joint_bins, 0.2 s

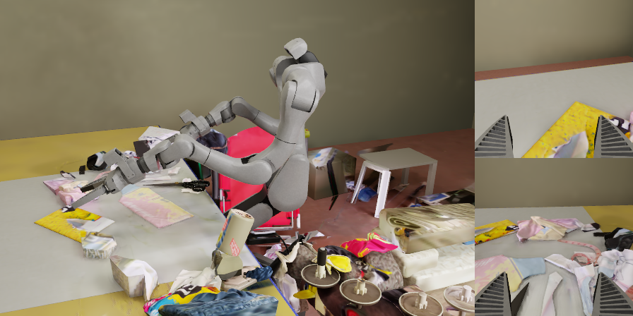R joints -108 -11 14 -146 10 -59 20, 273 -223 133, 86 25 -45, 26 -96 -2, 119. L joints 68 -1 0 -102 1 54 0, 515 236 129, 90 2 -44, 2 -100 -1, 119. Base. Camera 91 1746 810, -7 -94 -34, -100 8 0

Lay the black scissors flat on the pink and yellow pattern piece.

121 135 114 118 121 124 112 226 128 128 128 128 128 128 128 252 128 128 128
